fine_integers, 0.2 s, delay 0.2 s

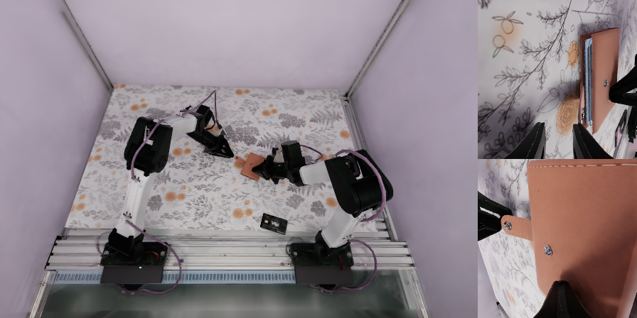R 310 -94 26, 31 73 -62, -25 -56 -79, 0. L 376 7 22, -26 -77 -59, -32 -51 80, 21. Camera -110 4 850, 49 -4 -87, 0 -100 4
30950,-9388,2571,-21963,4582,-2100,0,37597,675,2242,21397,-5022,-1015,2056

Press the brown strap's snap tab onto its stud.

30937,-9578,2279,-22106,4704,-2108,0,37120,-363,985,21189,-5136,-1049,2100
